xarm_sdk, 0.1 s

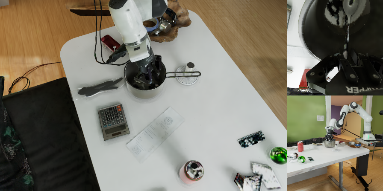R 676 181 87, 28 35 -89, -79 61 0, 29. Camera 1125 140 823, -46 0 -89, -2 100 1
arm.set_servo_cartesian([676.1, 181.3, 86.8, -179.9, 26.6, -127.8])
arm.set_gripper_position(276)

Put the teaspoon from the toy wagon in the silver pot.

arm.set_servo_cartesian([671.2, 176.9, 97.2, -179.9, 26.5, -128.0])
arm.set_gripper_position(267)
